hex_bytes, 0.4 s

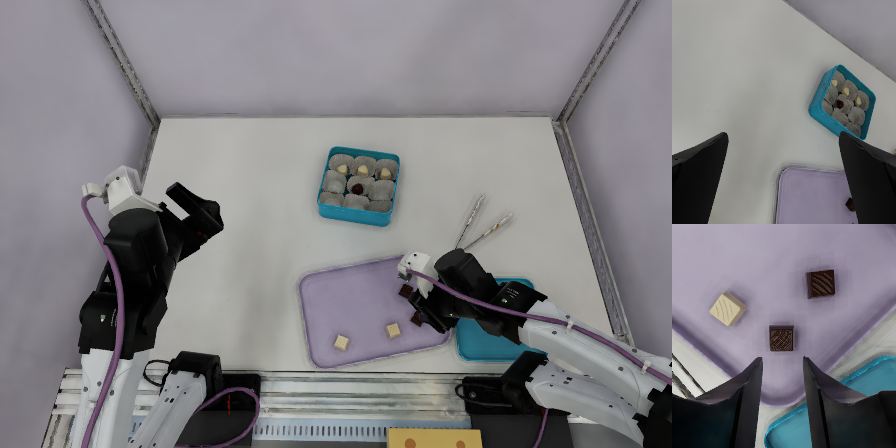R 158 893 312, -49 80 34, 57 0 82, 31. L -265 653 396, -8 37 92, 85 -46 26, 86. Camera 965, -3 86 50, 100 3 0

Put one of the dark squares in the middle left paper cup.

79B7FC8D88108017DA585800800800800800800000
